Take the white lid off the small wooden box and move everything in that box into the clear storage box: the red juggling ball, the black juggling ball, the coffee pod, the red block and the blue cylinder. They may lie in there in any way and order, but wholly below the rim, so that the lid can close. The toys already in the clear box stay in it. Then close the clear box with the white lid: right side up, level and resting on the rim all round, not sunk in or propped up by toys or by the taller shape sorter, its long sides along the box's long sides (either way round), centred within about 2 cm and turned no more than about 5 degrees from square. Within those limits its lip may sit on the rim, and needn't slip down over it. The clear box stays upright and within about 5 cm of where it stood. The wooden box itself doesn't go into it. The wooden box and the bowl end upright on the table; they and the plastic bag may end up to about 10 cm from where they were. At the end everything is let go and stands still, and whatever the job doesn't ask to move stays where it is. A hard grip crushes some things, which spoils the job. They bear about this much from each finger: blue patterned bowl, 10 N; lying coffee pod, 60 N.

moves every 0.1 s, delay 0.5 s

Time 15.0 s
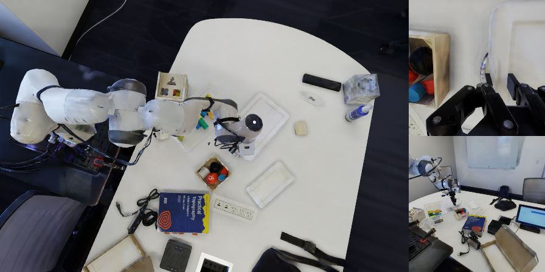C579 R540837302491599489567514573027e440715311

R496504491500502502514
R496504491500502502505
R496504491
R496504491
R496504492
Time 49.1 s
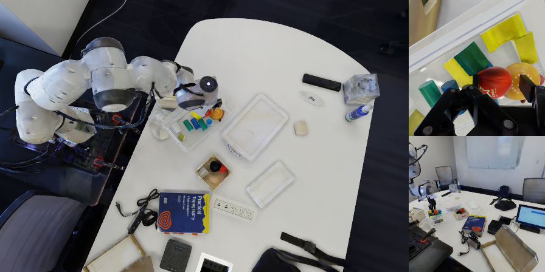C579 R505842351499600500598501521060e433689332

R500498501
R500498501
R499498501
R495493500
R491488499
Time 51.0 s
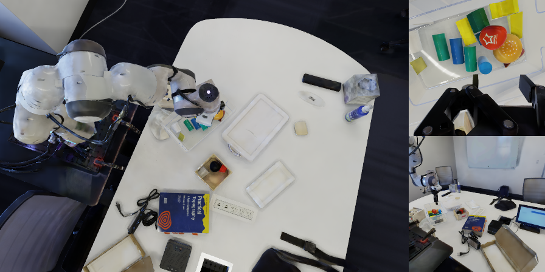C579 R508819334503600506587494549060e424673318

R499504463503471499500
R501506463503471499500
R503509464503471499500
R504512464503471499500
R505515464503471499500
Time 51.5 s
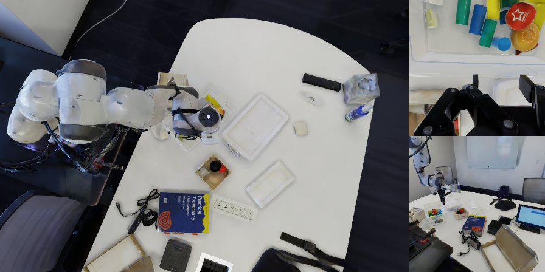C579 R509818318505599512566488574060e422673304

R506516465503472499500
R506517465503472499500
R507517465503472499500
R507518464503471499500
R508518465503472499500
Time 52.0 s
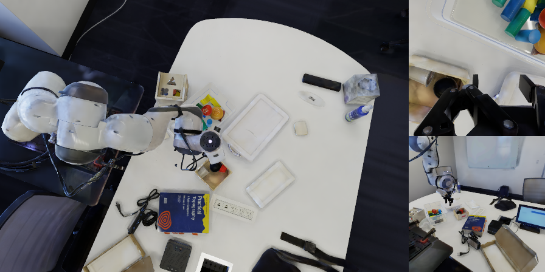C579 R510821302503598518536483591060e421678291

R507514475502479499500
R507517481501485500500
R505519487500489500500
R505519490500491501500
R504518491500493501500
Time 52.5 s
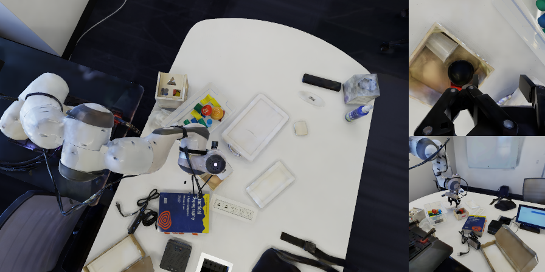C579 R512827288499597523503478597060e422687280

R503515491499494501500
R502512491499495501500
R500510492499495502500
R500508492498496502500
R499506494498496502500
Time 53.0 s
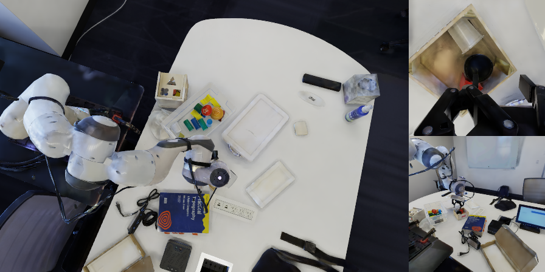C579 R514833282498597525490475596060e423696276

R497501496498497502500
R493498498498497502500
R493496498498497502500
R493496499498498502500
R493496499498498502500
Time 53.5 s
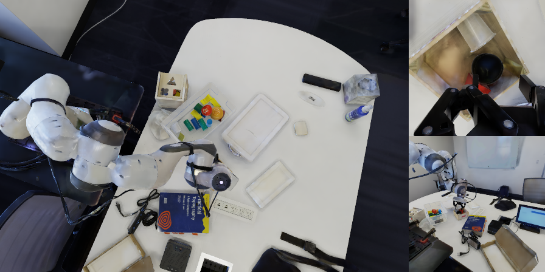C579 R515837279498597526487474596060e424700274

R493496500498498502500
R493496500498498502500
R494496500498498502500
R494496500498498502500
R495496500
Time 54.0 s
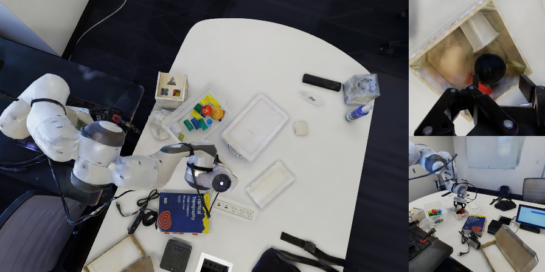C579 R515838279498597526486474596060e424701274

R496497500
R497497500
R497498501
R497498501
R498499501
hold
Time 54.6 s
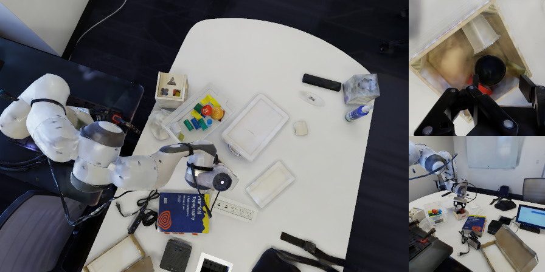C579 R514838279496597524484475595060e424701274

hold
hold
hold
hold
R502511498
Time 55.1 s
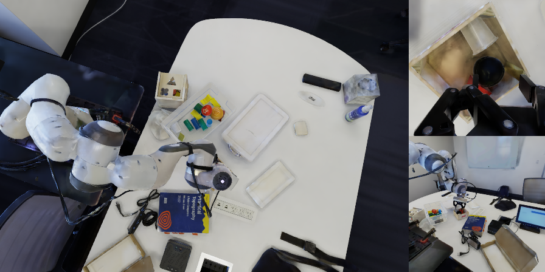C579 R514837279496597524485476596060e423700274

R503520497
R504520497
R505526498
R509527498
R512527498
R514523497
R515522497
R515520497
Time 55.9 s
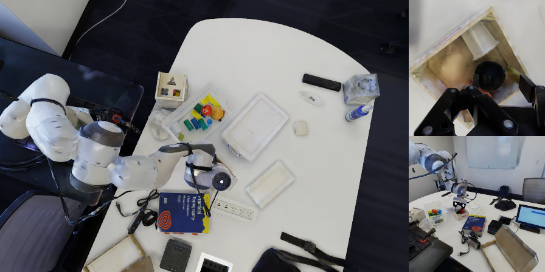C579 R511839279494597524485475596060e423701274

R515520497499500497500
R515521497499500497500
R514520497499499497500
R513517498499499497500
R511514498499499497500
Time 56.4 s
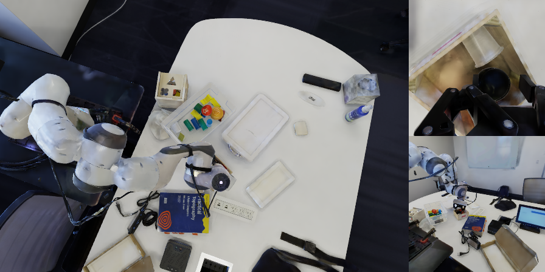C579 R511844279493597525486474596060e424705273

R511512498499499497500
R511510498499499497500
R511510498499499497500
R511510498499499497500
R511510498499499497500
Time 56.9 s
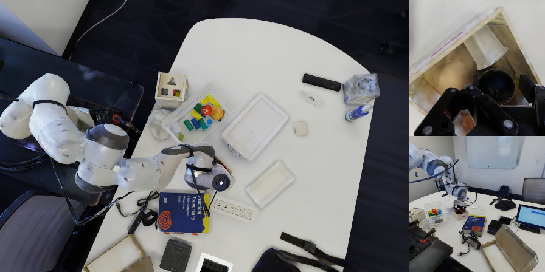C579 R511847279493597525486474596060e425707273

R511510498499499497500
R510510498499499497500
R508508499
R505505499
R503502499
R501499498
R500498498
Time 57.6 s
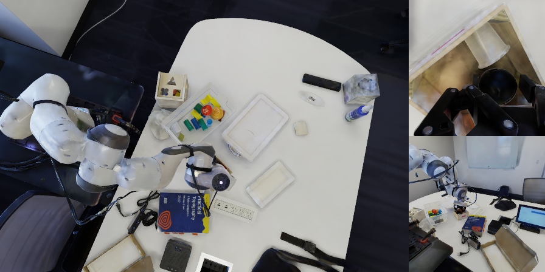C579 R512848279495597524486475596060e425708274

R499498499
R498499500
R498499501
R498499501
R498499501
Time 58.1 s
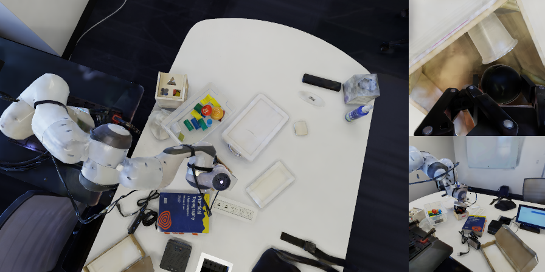C579 R514850278496597524484476596060e426710274

R498499501
R498499501
R498499501500500501460
R498499501500500501460
R498499501500500501460
R498499501500500501460
R498499501500500501460
R498499501500500501460
R498499501
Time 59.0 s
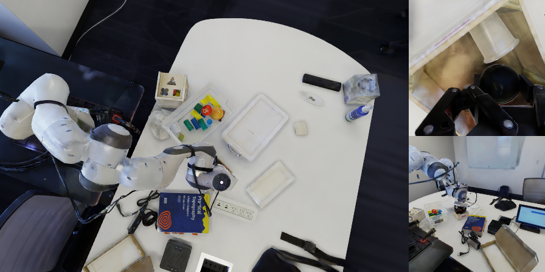C579 R514850278496597524484476596053e426710274

R498499501
R498499501
R498499501
R498499501
R499498501
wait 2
R493493502
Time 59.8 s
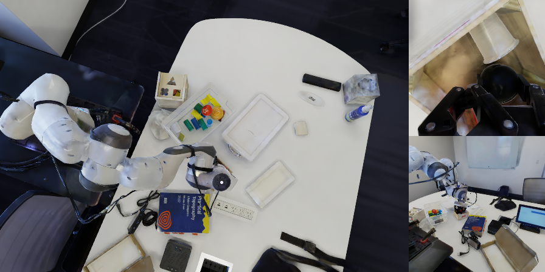C579 R514850278496597524484476596049e426710274

R486489504
R485467504
R487447503
R489431505499506499490
R488423510499510499490
R481430520498516500490
R476440527496521501490
R472454534495525502490
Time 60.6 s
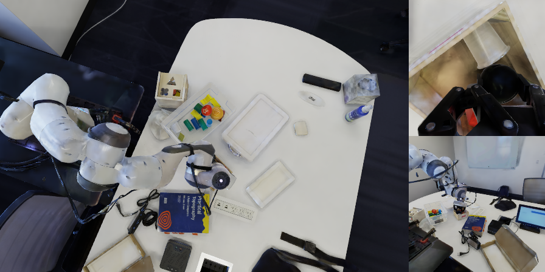C579 R511847279494597523484476596049e425705275

R473464538494527501490
R481476529495520499490
R481485530495520498490
R481490531494521498490
R485493526495518498490
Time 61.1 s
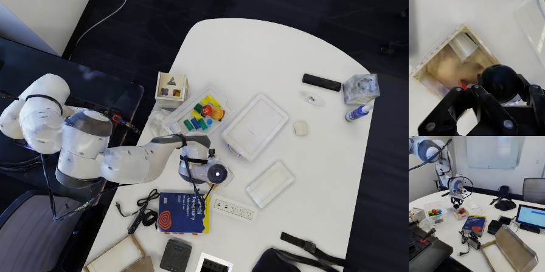C579 R507822285496598520502480598049e419684279

R484494531495519498490
R484494535495520498490
R487494530495518497490
R485496534495519498490
R484497536495521498490
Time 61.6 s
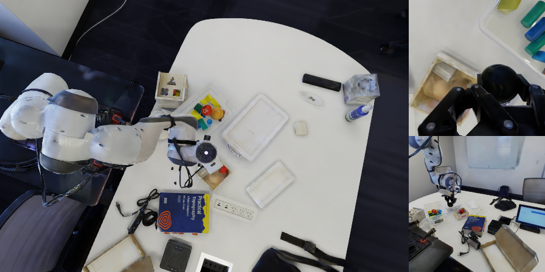C579 R498817297497599515527487595049e415672289

R487498531496518498490
R489510529496517497490
R492521525496517497490
R494528521496516497490
R499538516497513498490
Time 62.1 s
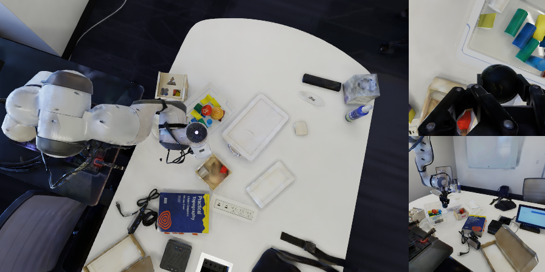C579 R492817307498600509546493588049e415667298

R505547511498509498490
R509553506499507497490
R513547503499505497490
R516545503499504497490
R517540504499503497490
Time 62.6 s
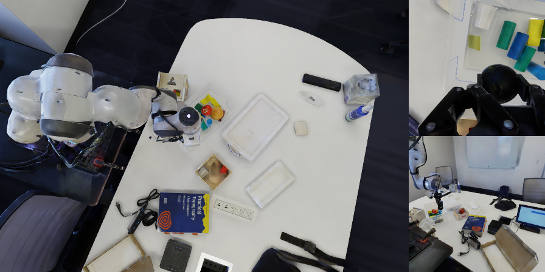C579 R485822317498600503566499575049e417667308

R518537505500502497490
R517534506500502497490
R516530506500501497490
R515527506500501497490
R514523506500500497490
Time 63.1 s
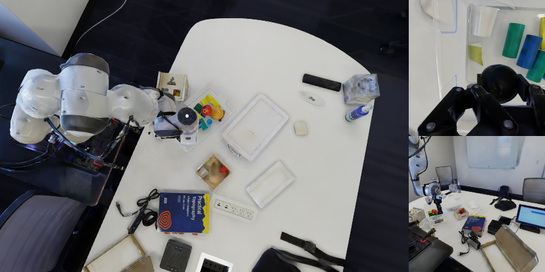C579 R483836317497600501573502569049e425675312

R514521506500500497490
R513519506500500497490
R513516506500500497490
R512514507501499497490
R510510507501499497514
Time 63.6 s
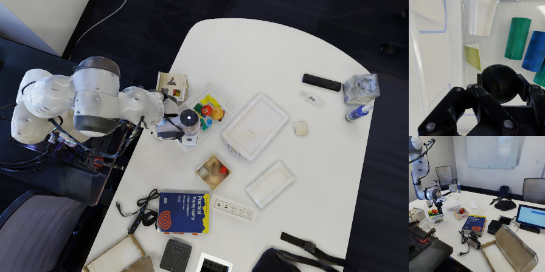C579 R484843317497600500575502567049e429680313

R507506507501499497513
R507506507501499497513
R507506507501499497507
R507506507501499497500
R507506507501499497500
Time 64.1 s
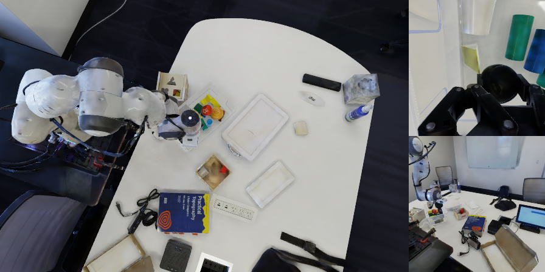C579 R485846317497600499575503566049e430683314

R507506507501499497500
R505506506
R503506505
R502505503
R503503502
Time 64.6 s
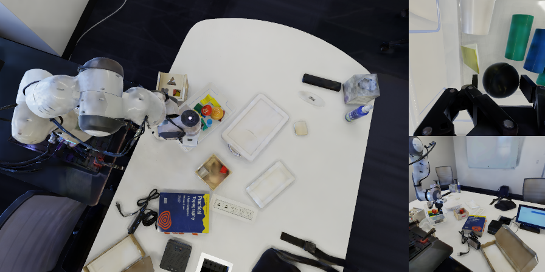C579 R485846317497600500575502566061e431683314

R503501501
R503500500
hold
hold
hold
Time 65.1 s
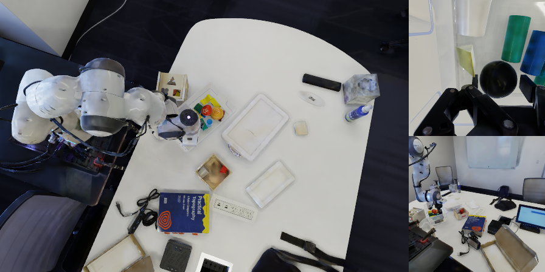C579 R486847319499600500575501566061e431684314

hold
hold
hold
hold
hold
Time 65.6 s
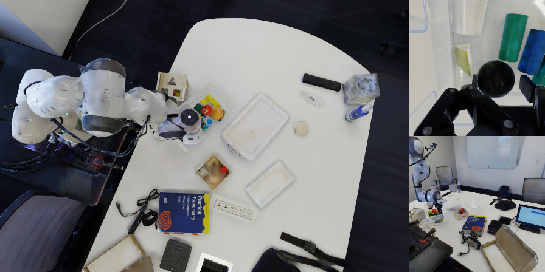C579 R487847319500600500575500566061e432685314

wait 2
R495494500
R491489500
R490466500
R490443500
R490422498500498501500
R488409495500497501500
R486427494500497501488
R486444487502489501488
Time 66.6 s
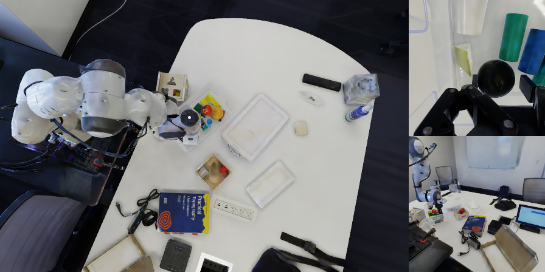C579 R487847319500600500575500566061e431684313

R487461481504482501491
R492477476506477501500
R496485472507475501500
R499492472507474501500
R503495475508473501500
